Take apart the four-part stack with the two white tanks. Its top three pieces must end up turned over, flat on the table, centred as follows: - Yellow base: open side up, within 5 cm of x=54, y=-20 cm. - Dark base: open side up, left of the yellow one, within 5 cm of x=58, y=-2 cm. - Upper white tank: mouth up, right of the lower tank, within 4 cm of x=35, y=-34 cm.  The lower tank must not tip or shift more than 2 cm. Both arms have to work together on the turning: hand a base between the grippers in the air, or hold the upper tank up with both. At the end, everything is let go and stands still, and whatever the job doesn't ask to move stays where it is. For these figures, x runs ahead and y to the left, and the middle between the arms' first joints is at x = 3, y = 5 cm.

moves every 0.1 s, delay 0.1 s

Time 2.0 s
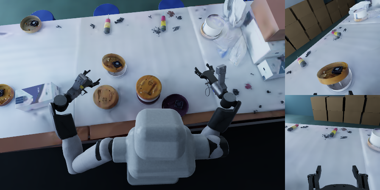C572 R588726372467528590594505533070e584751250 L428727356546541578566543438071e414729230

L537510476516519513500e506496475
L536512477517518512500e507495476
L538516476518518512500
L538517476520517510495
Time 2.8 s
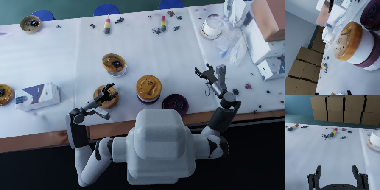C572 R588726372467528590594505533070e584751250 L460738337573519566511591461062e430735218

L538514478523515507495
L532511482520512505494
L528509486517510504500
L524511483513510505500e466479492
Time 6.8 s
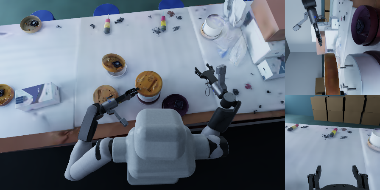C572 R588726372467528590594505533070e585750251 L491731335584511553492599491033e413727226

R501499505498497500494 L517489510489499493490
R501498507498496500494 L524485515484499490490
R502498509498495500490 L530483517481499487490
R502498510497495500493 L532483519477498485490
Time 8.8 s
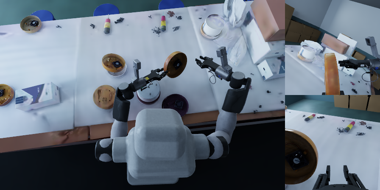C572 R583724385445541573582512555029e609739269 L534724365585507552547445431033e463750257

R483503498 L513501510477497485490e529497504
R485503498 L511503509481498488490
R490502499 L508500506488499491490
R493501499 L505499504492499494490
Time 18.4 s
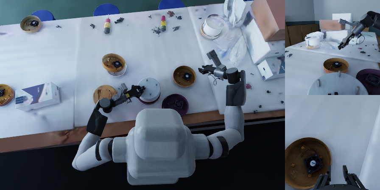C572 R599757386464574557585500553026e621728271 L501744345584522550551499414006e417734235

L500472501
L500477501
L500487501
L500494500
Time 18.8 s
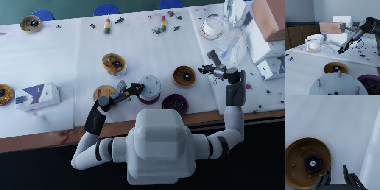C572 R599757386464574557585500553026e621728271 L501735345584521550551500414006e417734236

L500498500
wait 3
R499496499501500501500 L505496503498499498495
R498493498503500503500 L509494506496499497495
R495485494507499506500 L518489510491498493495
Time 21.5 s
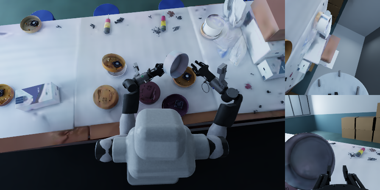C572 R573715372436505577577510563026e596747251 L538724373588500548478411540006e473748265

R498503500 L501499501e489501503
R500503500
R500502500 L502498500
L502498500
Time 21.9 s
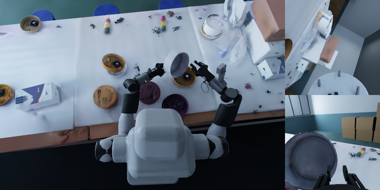C572 R572715372436505577577510563026e596747251 L539724373587500549477412541007e472748266

L501499500
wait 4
R497501504501500501500
R494502509
R489503516500499501500
R486502521
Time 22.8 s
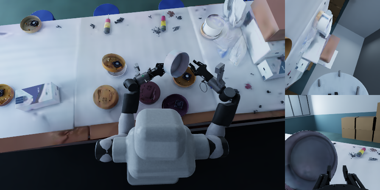C572 R570717375436504577577511564026e595748254 L539724373587500549477412541007e472748266

R485501520
R486499518
R489499513
R493498509
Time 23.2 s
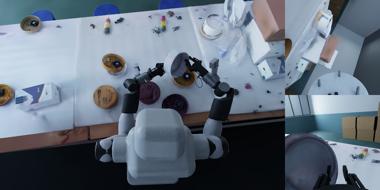C572 R564717382435504576576511564026e594748259 L539724373587500549477412541007e472748266

R497499505500499500474
R499499502500499500474
R500499500500499500486
hold
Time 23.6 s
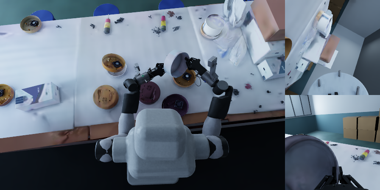C572 R563717383435504576576511565004e593748261 L539724373587500549477412541007e472748266

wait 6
L500500500500500500509
hold
hold
hold
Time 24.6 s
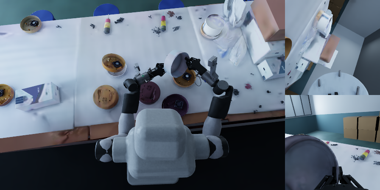C572 R563717383434504575575511565004e594748261 L539724373587500548477412541007e472748266

hold
L498499499500500500520
L496499498500500500520
R500501500 L488499493501500501517e473503498
R501501499499500499497 L480500488502500502506e463504493
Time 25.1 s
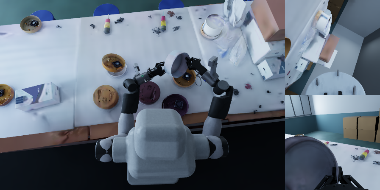C572 R563717383434504575575511565004e595747261 L537722372587499549476412541028e468749265

R510504496495499494497 L476505482511500509500
R517506493492497489497 L476507479518499513500
R527507490489496484497 L477510477525499517500
R533510487486495481498 L478512477529498519500e466500472
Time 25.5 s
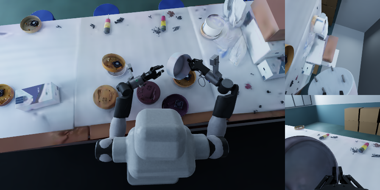C572 R569720380433522571574509567004e605742262 L527724365586502550493401516030e455750258

R537510487485495480498 L480512476530498519500e467498469
R536511487485495480498 L482514473530500521500
R536512486485495480498 L481513474530499520500
R536512486485495480498 L480513476530498520500
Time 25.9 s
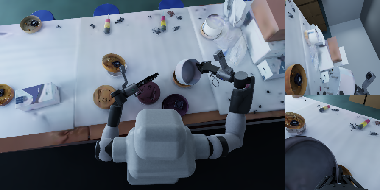C572 R584725374439555557570504572004e625725264 L518727356583503555524408469030e443748245

R539513482486496482498e541439493 L481514475529499520500
R542515477488497484498e535439485 L482514473529500520500
R548520472488497484498 L482517473528500521500
R547522468488497487498 L482520474527499522500
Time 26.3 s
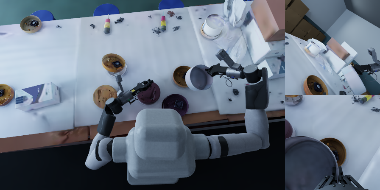C572 R600731365451576542566500576004e638705261 L509731347581503559550442435030e428740233

R548520468490497488498 L481523474527499523500
R546521467490497488498e508472483 L481524474527500523500
R537527472491498490498e505481486 L481525475526500524500
R528534476492498492498 L480526476526499524500e490478474
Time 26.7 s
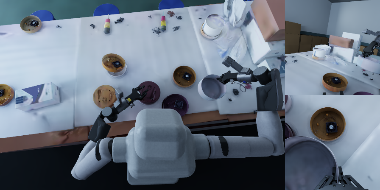C572 R619738354464588531562498578004e642695255 L501739338578505562563495422030e419730222

R513543485494499496498 L479525476526499523500e496480473
R501547494 L478525476526499522500
R495549496e501496497 L478525477526499523500
R494545498e502491500 L478526478526498523500
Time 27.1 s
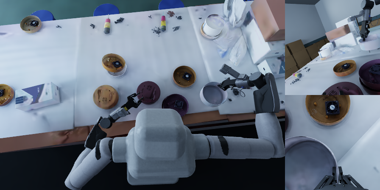C572 R621756352466590528562499579004e642695253 L493747329575506565555549432030e418723212

R498536495 L480525481525498523506
R498526496 L482527483525498523506
R498513500 L485526487525498524512
R499508500 L487527490524498524509
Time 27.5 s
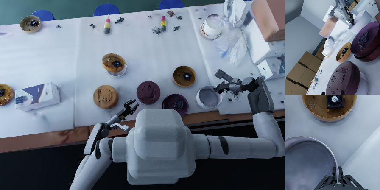C572 R620767350467591526562500579004e642693254 L487758321572508569528588461039e426723205

R499503500e501492501 L488523491524498523514
Re502491501 L489523491523498521509
R501502498 L492517494515498515507
L495512495508499509500
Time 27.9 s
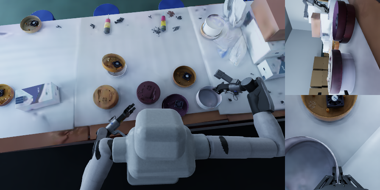C572 R620768350467591526562500579004e643691254 L482766318568508573498600491052e433725201

L499505496504500504500
L500504497
L501502498
L501501499
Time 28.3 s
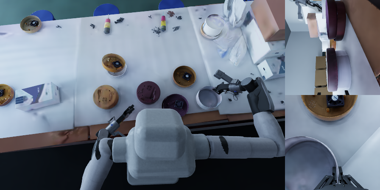C572 R620768350467591526562500579004e643691254 L482767318568508573494600494054e433725201

hold
L501501499
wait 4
R500500500500500500514 L504501503
R500500500500500500507 L508501507
R501497499500500500520 L515501515
R502494499500500500515 L520501521
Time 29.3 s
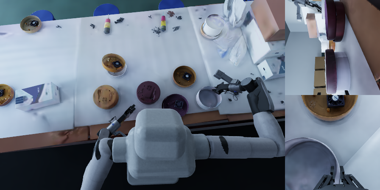C572 R620767350466591526561500579016e642692254 L485768320568509573494600494054e434727203

R507481496501501501510 L521500522
R512469492502501502500 L520500521
R516459495506501507500 L516500517
R518453498509501512500e497510484 L512499513
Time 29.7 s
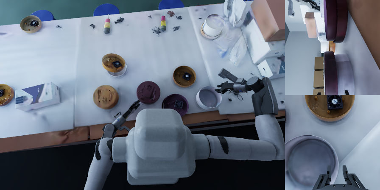C572 R623755348462588529561500580025e642694250 L493769328568508573495600494054e437733207

R518461500509502510500e498502489 L507499509
R515473500506502507500 L505499506
R507488498502501504500 L503500503
R504496500 L501500502
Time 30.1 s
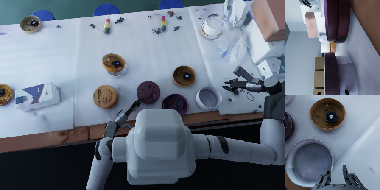C572 R628743348453580537562500579025e641696246 L495769330568508573495600494054e439735210

L500500502500500500460
L500499501500500500460
L500499501500500500460
L500500501500500500467
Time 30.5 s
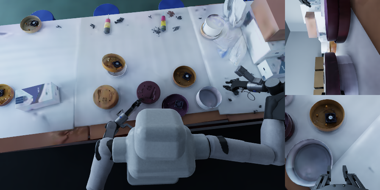C572 R629743348453580537562500579025e641696246 L495769330568508573495600494034e439735210

L500500500500500500467
L500500500500500500467
L500496500
L500492500
L500479500
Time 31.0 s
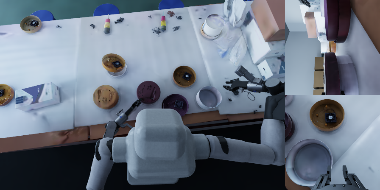C572 R629743348453580537562500579025e641695246 L495768330568509573494600494034e439734209

Re502488498 L500469500
Re503486497 L500470500
R501504497 L500476499
L500486499
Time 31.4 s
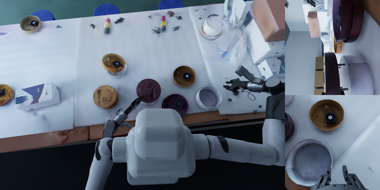C572 R629743348453580537562500578025e642693246 L495758331568509573494600493034e438733207

L500494499
hold
L500498500
L500498500
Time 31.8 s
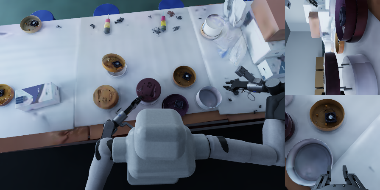C572 R629743348453580537562501578025e642693246 L495757330568508573494600494034e438732207

L500498500
hold
hold
hold
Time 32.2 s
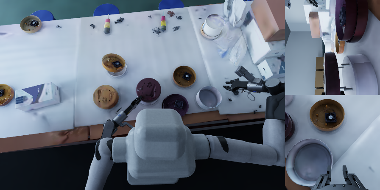C572 R629743348453580537562500578025e642693246 L495757330568508573495600494034e438732207

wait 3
R496499504501500501500 L502495503499500498490
R491498507502501502500 L503490505497500497490
R480497513502502504500 L507477514494500494490
R470496519503503506500 L511467520491500490490
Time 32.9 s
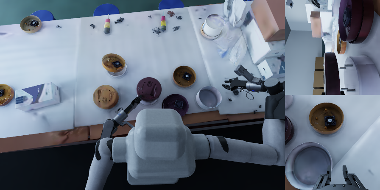C572 R624742352450577540564501577025e642692247 L496753333568509572500599487034e438734209

R462494524504503506500 L513462524489500486490
R458493527505504507500e503489510 L514464525485499484490
R456493528505504508500e503486513 L513471523482500482490
R456497526503503507500 L513477520480500479490
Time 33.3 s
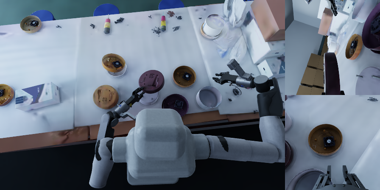C572 R608738363445567550569502573025e643689251 L501740342570508571525590465034e441740216

R456496526504503507500 L511485519479500479490
R456493527505503507500 L512487517478500479490
R456495527504504508500 L511489518477500479490
R456496527504503507500 L511487518478500478490
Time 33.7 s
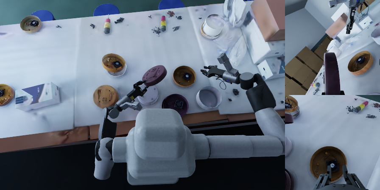C572 R589733376441555559573506568025e643679260 L505735349572509568550561439034e445745225

R456499525503503506500 L511490518477500478490
R456500524503503506500 L511492517477500478490
R459501520503502505500 L510495516476500479490
R462502516502502505500 L510497515476500480490
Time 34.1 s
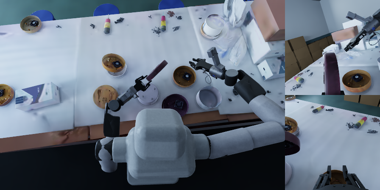C572 R572731387439544566576510564025e639668274 L509732356575508566564517425034e453749233

R469503509501501503500 L509498515476500480490e510505521
R475504502 L509498515476500479490e508504521
R480504499 L509501515476501481490
R481503497 L510499515475500480490
